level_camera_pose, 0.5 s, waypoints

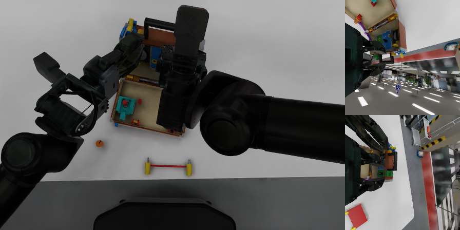R 38 639 260, 9 77 63, 98 3 -17, 34. L -60 654 285, 55 39 74, 14 -92 37, 30. Camera 843, 2 98 17, 100 -2 0
R509660315509577563598503483034 L485664321555539574514408537030

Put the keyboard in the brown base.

R520666308471551581594532513042 L466662305548554569561423518030
